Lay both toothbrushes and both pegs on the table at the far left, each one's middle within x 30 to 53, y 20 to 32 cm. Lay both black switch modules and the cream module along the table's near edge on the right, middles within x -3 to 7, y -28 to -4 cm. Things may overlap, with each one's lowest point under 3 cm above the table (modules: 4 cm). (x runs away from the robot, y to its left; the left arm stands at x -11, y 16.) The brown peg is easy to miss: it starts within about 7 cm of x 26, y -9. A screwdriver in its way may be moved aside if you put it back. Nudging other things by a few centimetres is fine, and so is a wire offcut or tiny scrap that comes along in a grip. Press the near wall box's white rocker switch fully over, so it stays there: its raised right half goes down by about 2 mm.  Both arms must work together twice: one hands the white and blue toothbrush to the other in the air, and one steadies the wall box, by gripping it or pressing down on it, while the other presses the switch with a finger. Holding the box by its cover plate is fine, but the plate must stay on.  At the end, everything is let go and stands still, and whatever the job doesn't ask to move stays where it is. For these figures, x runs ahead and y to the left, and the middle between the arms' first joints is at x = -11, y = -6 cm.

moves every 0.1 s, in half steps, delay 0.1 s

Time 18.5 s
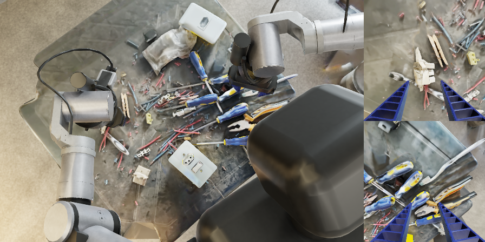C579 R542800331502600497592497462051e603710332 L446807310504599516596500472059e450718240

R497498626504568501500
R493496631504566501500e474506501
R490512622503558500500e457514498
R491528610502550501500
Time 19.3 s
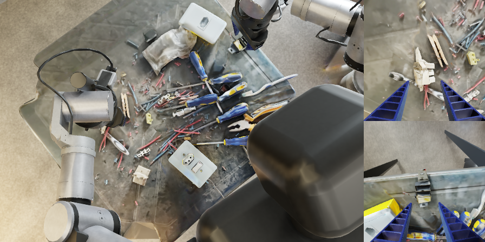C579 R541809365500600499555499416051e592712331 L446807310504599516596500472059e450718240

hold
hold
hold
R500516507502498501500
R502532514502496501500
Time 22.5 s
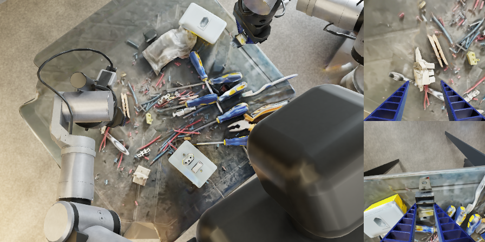C579 R542801363499600501555501417032e599710332 L446807310504599516596500472059e450718240

R528500401498496499500
R529502382498492499500
R530500378498492499500
R530498374497494500500
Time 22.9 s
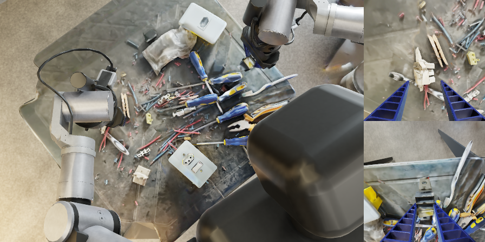C579 R547801342500600500557501418032e611712328 L446807310504599516596500472059e450718240

R532498375500494500500e553524457
R532500375500494500500e547528453
R526498373
R531506376497496500500
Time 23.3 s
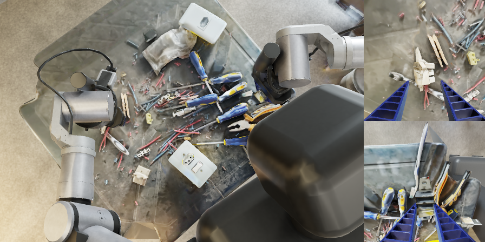C579 R553800321500600501558501419032e619715321 L446807310504599516596500472059e450718240

R536514376496494499500
R538530384
R535544392e530536428
R524552426e519532437
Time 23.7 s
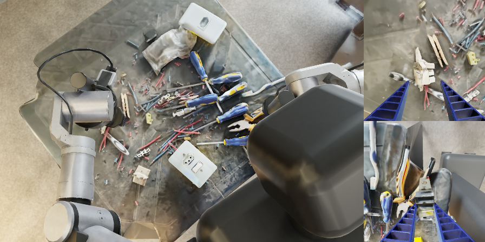C579 R560806297500600501560501420032e626720311 L446807310504599516596500472059e450718240

R513552458
R505542489
R506532492
R501516496500500500518
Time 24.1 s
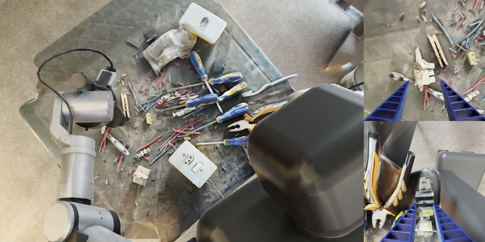C579 R562813292500600500560500420032e627724305 L446807310504599516596500472059e450718240

R502506497500500500518
R500502497500500500512
hold
hold
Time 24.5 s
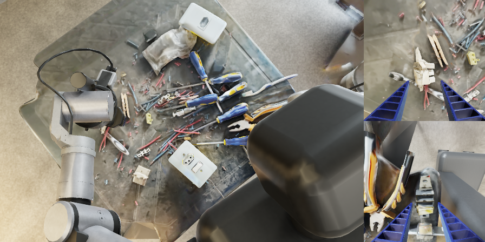C579 R562815291500600500560500420049e627724305 L446807310504599516596500472059e450718240

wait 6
R499476502
R499452504
R486438547499506504494
R478436588499512509494
R485450625501518513488
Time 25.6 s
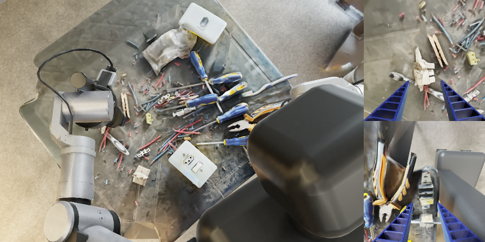C579 R561805299498600497557499418044e629719308 L446807310504599516596500472059e450718240

R499464633498522513488e531448525
R527484639497526510490e539448511
R545494635496526512500
R552516622496524509500 L499516504501498498500
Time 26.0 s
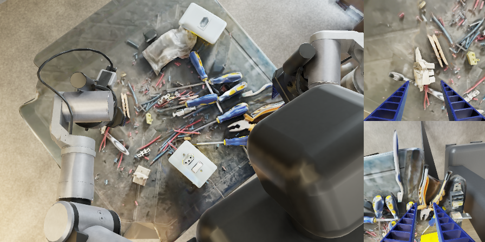C579 R564800324488599494543500410030e634710313 L446807310504599516596500472059e451718240

R547530616497522508500 L499534509501496498500
R524546565496514505500 L498536506
R503554530500508503500 L498526503
R490534500 L497514500500498500494
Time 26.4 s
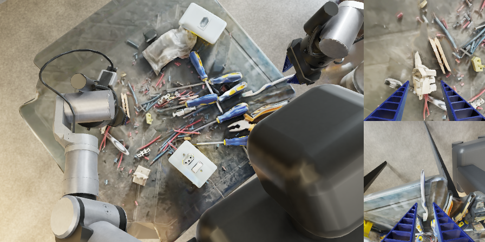C579 R570807338484598494534500406030e636708314 L446812312505598517596500474059e453719242

R499508502 L498504499500498500494
R496496505 L498502499500500500488
R496498505 L498502499499500502488
R496498505 L498502499499500502488
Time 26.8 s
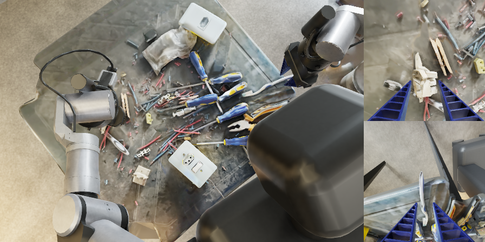C579 R570810337483598493534499406030e634710313 L446813312505598517597500474045e454719243

R496496505 L500500500500500500488
R499498502 L498500499500500500488
L498500499500500500488
L498500499500500500494
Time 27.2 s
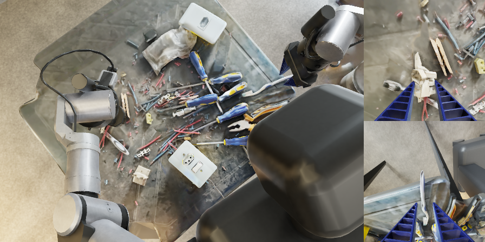C579 R569810338483598494534500406030e634710313 L446813312505598517597500474037e454719243

L498500499500500500494
L498488499500500500494
L498476499500500500504
L502452501
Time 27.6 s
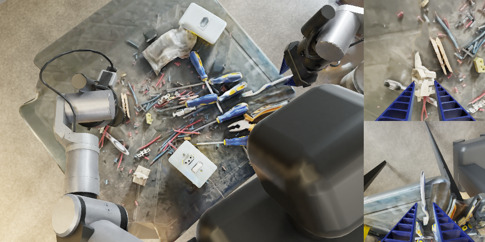C579 R569810338483598494534500406030e634710313 L445812312504598517597500474036e453719242

L503436502
L501438506
L501446506
L502470504
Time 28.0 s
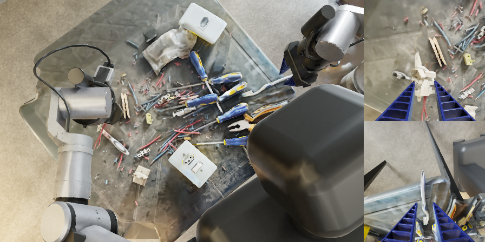C579 R569810338483598494534500406030e634710313 L446800311505599517597500474036e449716240

L501488506
hold
hold
L526498502498496499500
L551498505498490499500
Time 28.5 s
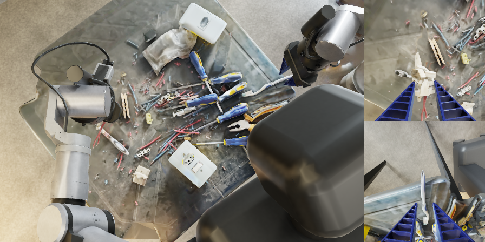C579 R569810338483598494534500406030e634710313 L446798312504598517597500475036e448716240

L592500510498484499500
L616502508497476500500
L636500510497468498500
L636500510497462498500
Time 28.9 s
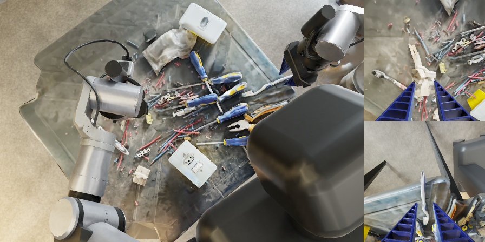C579 R569810338483598494534500406030e634710313 L468798314501599515600499496036e456721243

L636500510497460500500
L636500510497458500500
L636500497498458499500
L630502481498458499500
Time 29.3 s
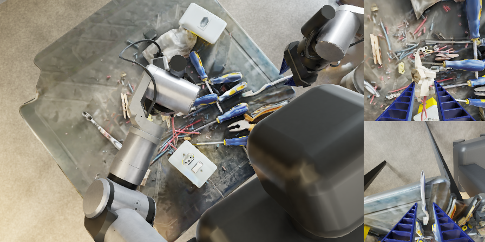C579 R569810338483598494534500406030e634710313 L492798315497599513597499525036e468726249

L616506443497462500500
L603506417497466500500e532528474
L593510400498476499500e516526465
L589512399500488500500
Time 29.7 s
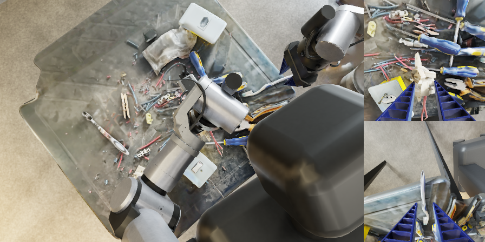C579 R569810338483598494534500406030e634710313 L516799301493599510585500553036e480733246

L581522396
L585526401
L558540431e507510480
L534550460e495500496
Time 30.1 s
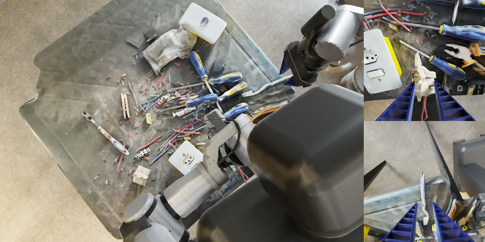C579 R569810338483598494534500406030e634710313 L532805282494599510584500555036e484738239

L504544488
L499532494
L498516499500498500514
L501506498500500500514e492496507
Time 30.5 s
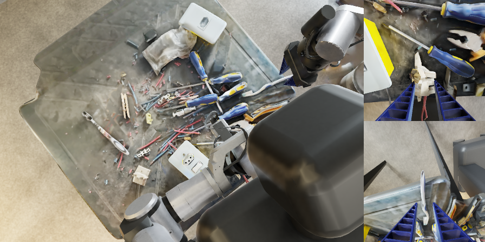C579 R569810338483598494534500406030e634710313 L532812280493599510584500555038e483738238

L500500500500500500510e494496508
hold
hold
hold
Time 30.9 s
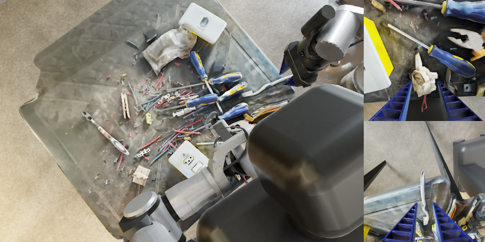C579 R569810338483598494534500406030e634710313 L532812280493599510584500555049e483737239

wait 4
L500480500
L500458500
L482448531502484497500
L459448559503470492500e462474532
L438462578503452490494e455472531
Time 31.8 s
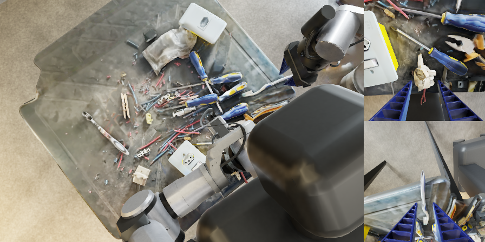C579 R569810338483598494534500406030e634710313 L528803284495600508577499564049e480736241

L432474589504442488494
L432490579499436487488
L436496574499434487488
L437498570498434489488e478478523
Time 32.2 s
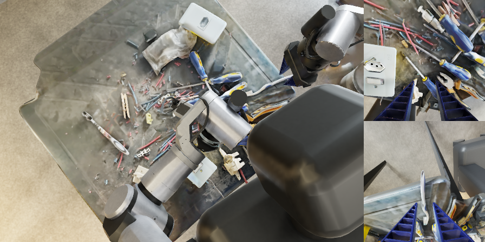C579 R569810338483598494534500406030e634710313 L515800301499600509542493591035e475732245

L439498570497436488489e478472531
L429498577497438490493
L429500577495436489500
L440518572495442489500
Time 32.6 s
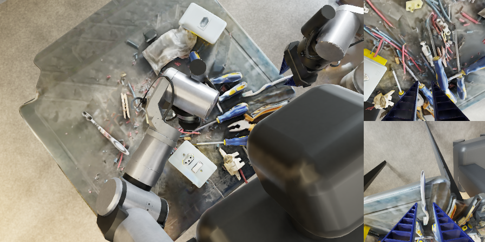C579 R569810338483598494534500406030e634710313 L503800314503600507502493600025e472728250

L445536569495450489500e512468548
L472548539495470494500e511476535
L488548516498488499500
L507532500
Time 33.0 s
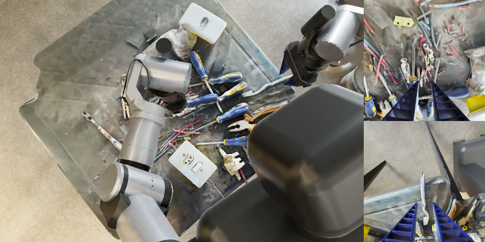C579 R569810338483598494534500406030e634710313 L495808325507600507473496596025e475724257

L502512497
L504500501
L506500499
L504500501
hold
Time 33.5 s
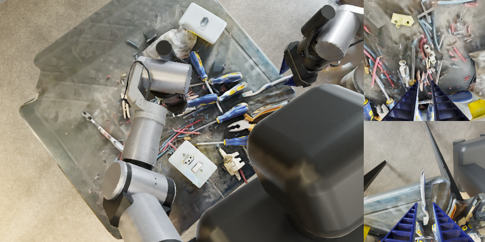C579 R569810338483598494534500406030e634710313 L495809325508600506472496596025e477723258

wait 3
L503512502499506504500
L506522505496512509500
L506524505497508508500
L499520504
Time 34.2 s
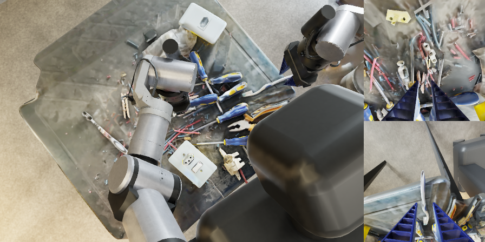C579 R569810338483598494534500406030e634710313 L497813326504600505478496597025e479723260

L496512492e489494502
L499502487e478498493
L496500485
L503500482
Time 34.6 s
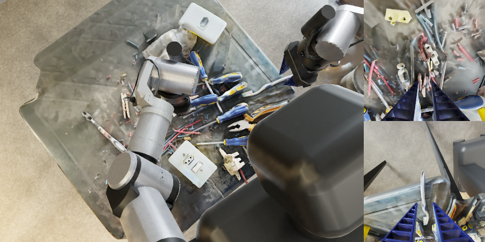C579 R569810338483598494534500406030e634710313 L497814324504600505478496597025e478722260

L500504490
L497506500
L498512503
L498512506e501488513
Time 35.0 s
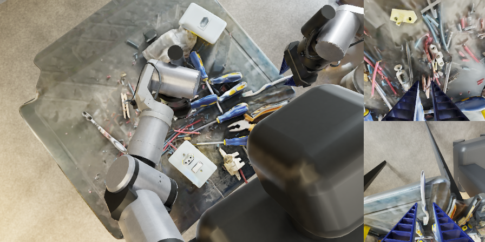C579 R569810338483598494534500406030e634710313 L497815323504600505478496597025e477723260

L498508503e497488510
L490502500
L494500498
L496500499
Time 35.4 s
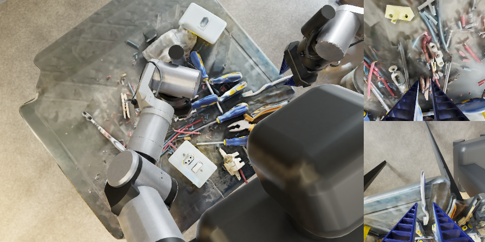C579 R569810338483598494534500406030e634710313 L497816324504600505478496597025e478721261

hold
hold
hold
hold
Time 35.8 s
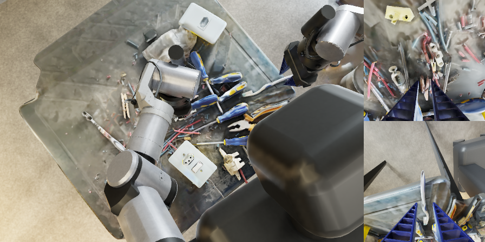C579 R569810338483598494534500406030e634710313 L497816324504600505478496597025e478721261

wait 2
L498500499498500499495
L500500500498500499495
L500498503500500500492
L503498502501500498492
L502500501501500498492
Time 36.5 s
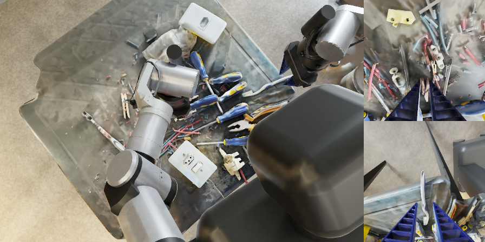C579 R569810338483598494534500406030e634710313 L496816323504600504478497597017e478721261

L498502499500500500493
L498500499500500500495
L498500499500500500495
L497490500500500500506
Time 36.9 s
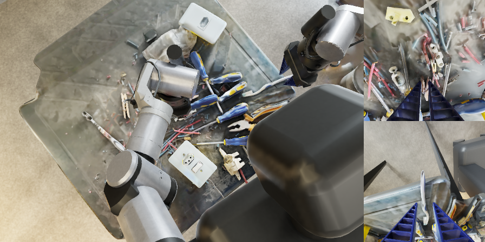C579 R569810338483598494534500406030e634710313 L496816324504600504478497597015e477721261

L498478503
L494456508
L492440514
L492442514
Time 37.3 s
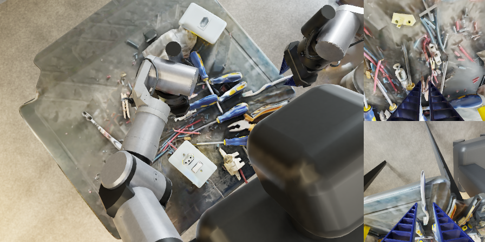C579 R569810338483598494534500406030e634710313 L495811324504600504477497597015e474720261

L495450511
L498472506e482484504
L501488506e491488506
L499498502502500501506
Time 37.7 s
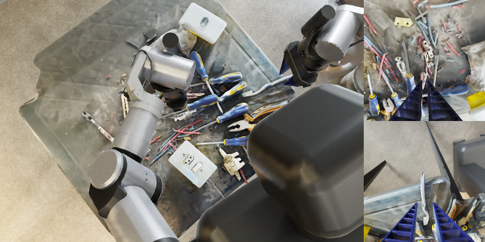C579 R569810338483598494534500406030e634710313 L494803325505600504477497597011e471717261

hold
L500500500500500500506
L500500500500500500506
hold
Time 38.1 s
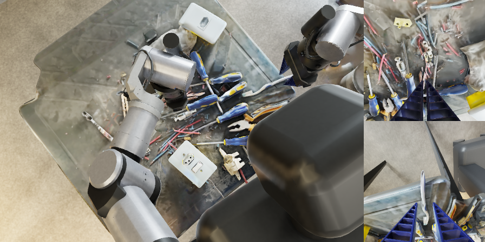C579 R569810338483598494534500406030e634710313 L494803325504600504477497597006e470717261

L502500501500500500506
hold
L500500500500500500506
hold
